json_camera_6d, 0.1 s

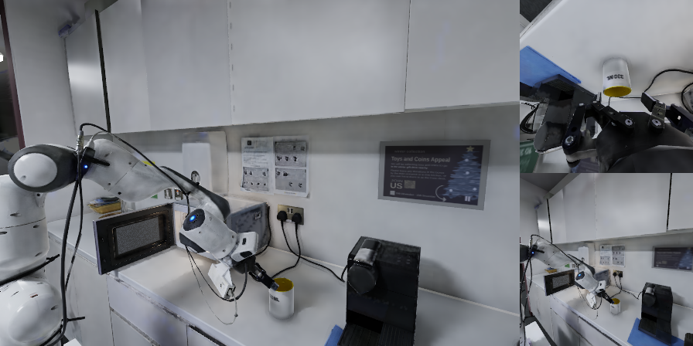R 29 348 793, 60 67 43, -49 -12 86, 88. Camera 574, -2 -99 -13
{"arm": {"position": [0.029, 0.348, 0.793], "rotation": [-0.629, 0.732, -0.260, -0.491, -0.115, 0.863], "gripper": 0.088}}

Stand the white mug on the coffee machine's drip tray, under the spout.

{"arm": {"position": [0.033, 0.346, 0.793], "rotation": [-0.621, 0.738, -0.263, -0.490, -0.104, 0.865], "gripper": 0.088}}
